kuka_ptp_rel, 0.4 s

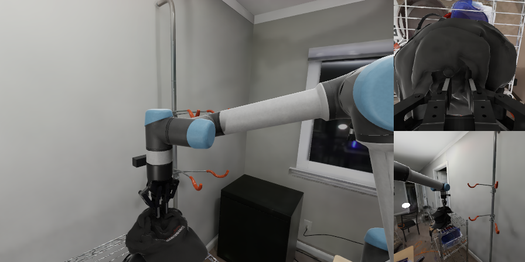R joints -159 -74 89 -106 -90 20, 509 339 233, 0 0 -100, 1 -100 0, 19. Camera 59 636 576, 70 -69 -18, -70 -71 1

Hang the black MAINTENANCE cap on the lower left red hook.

PTP_REL {A1 -0.04, A2 -0.03, A3 -0.11, A4 0.14, A5 0.00, A6 -0.04}
GRIP(0.2)
